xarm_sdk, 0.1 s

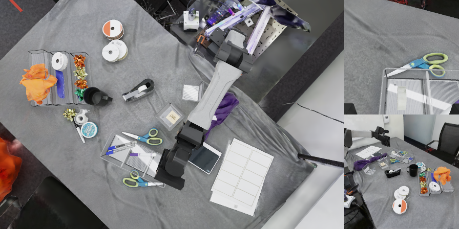R 595 162 150, 75 20 -63, 31 -95 8, 33. Camera 460 61 843, -4 -4 -100, -69 73 0
arm.set_servo_cartesian([594.5, 161.7, 149.6, 173.2, -50.5, 23.4])
arm.set_gripper_position(381)

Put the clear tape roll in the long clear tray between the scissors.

arm.set_servo_cartesian([596.1, 161.8, 153.3, 173.3, -50.9, 23.7])
arm.set_gripper_position(395)
